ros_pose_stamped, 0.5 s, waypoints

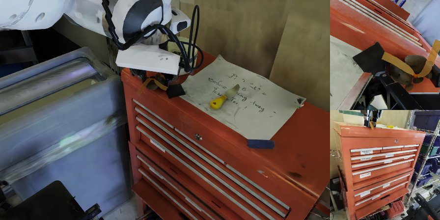R 639 229 11, 11 9 -99, -61 79 1, 55. Camera 241 -267 532, 47 54 -70, 75 -66 0
pose: {position: {x: 0.6390, y: 0.2289, z: 0.0115}, orientation: {x: -0.321, y: 0.944, z: 0.025, w: 0.065}}
gripper: {position: 0.0553}

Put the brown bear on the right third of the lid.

pose: {position: {x: 0.6352, y: 0.2277, z: 0.0143}, orientation: {x: -0.322, y: 0.944, z: 0.022, w: 0.066}}
gripper: {position: 0.0152}
